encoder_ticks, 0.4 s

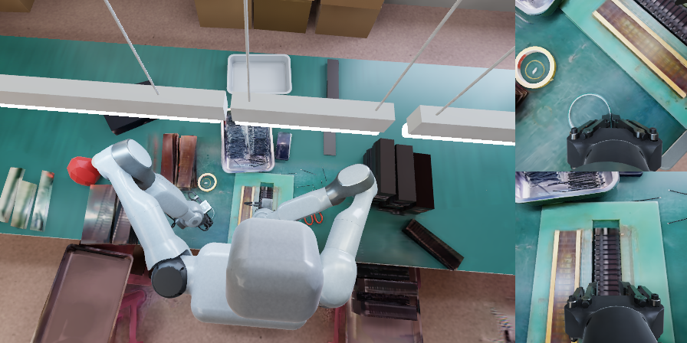R joints 19 67 -93 124 140 27 73, 289 -31 61, 31 0 -95, 1 -100 0, 40. L joints 130 59 -34 -128 -106 0 -26, 231 224 42, 13 -12 -98, -70 -71 0, 4. Camera 32 -9 1386, 32 2 -95, 8 -100 1
2261,2815,992,3453,3645,2355,2873,40,3533,2720,1656,586,838,2049,1749,4

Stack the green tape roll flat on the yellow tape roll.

2261,2815,992,3453,3645,2355,2873,40,3525,2727,1603,758,826,2150,1904,0
